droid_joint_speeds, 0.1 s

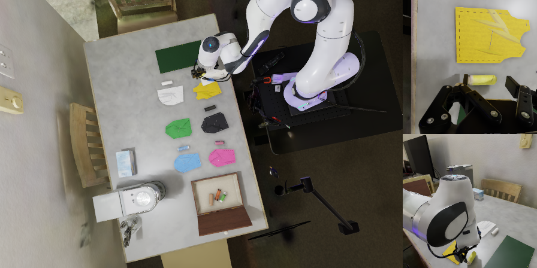R joints -81 36 47 -134 -54 154 90, 457 -219 34, 9 2 -100, 98 16 9, 73. Camera 574 223 1414, -2 -10 -99, -97 23 0

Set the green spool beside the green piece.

[-0.16, -0.11, 0.61, -0.08, 0.46, -0.40, -0.19, 0.17]
